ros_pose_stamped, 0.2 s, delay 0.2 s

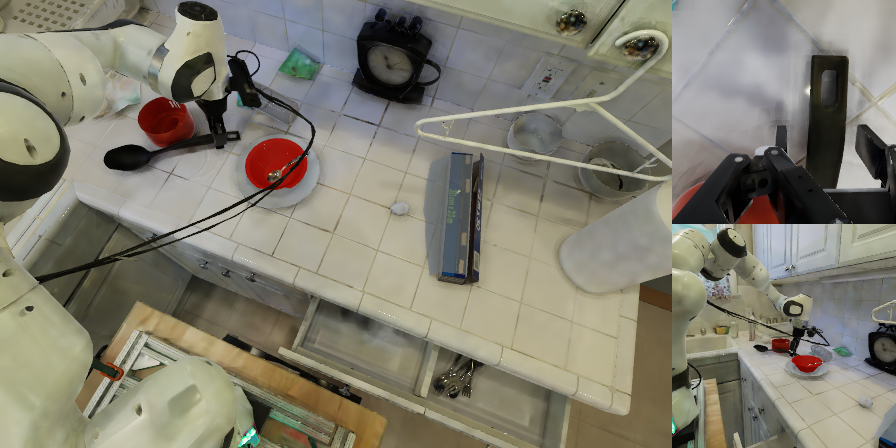R 564 334 22, -14 14 -98, -71 -71 0, 54. Camera 166 -173 811, 35 15 -93, 40 -92 0
pose: {position: {x: 0.5643, y: 0.3345, z: 0.0225}, orientation: {x: -0.919, y: 0.380, z: 0.094, w: 0.038}}
gripper: {position: 0.0543}

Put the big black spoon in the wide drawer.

pose: {position: {x: 0.5621, y: 0.3340, z: 0.0241}, orientation: {x: -0.919, y: 0.380, z: 0.097, w: 0.042}}
gripper: {position: 0.0138}
